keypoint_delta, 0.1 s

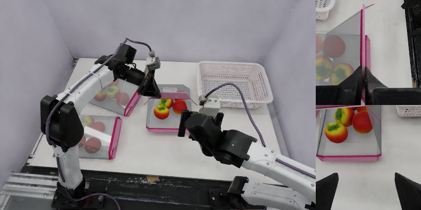R 121 641 353, -6 52 85, 99 13 -1, 88. L -11 613 480, 90 41 -14, -4 -25 -97, 3. Camera 838, -2 82 57, 100 3 0

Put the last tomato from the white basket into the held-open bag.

R548510481512529491523500490 L502524468501510529499501521
